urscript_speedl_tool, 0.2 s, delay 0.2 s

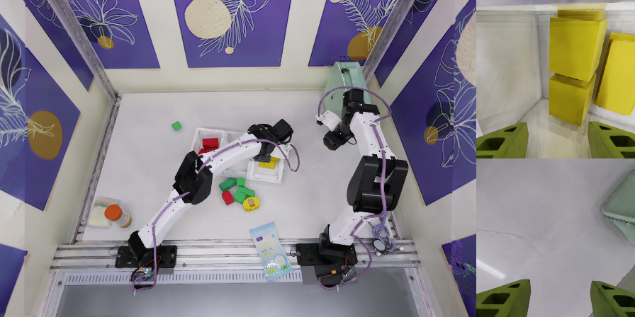R 353 811 550, 4 96 29, 74 -23 64, 40. L 89 881 550, 3 89 46, -12 46 -88, 40. Camera 946, -1 86 50, 100 1 0

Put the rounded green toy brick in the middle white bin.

speedl(in_tool([0.000, 0.000, 0.000, 0.00, 0.00, 0.00]), a=5) # right
rq_move(144) # right
speedl(in_tool([-0.232, 0.025, -0.063, -0.29, 0.06, -0.33]), a=5) # left
rq_move(146) # left
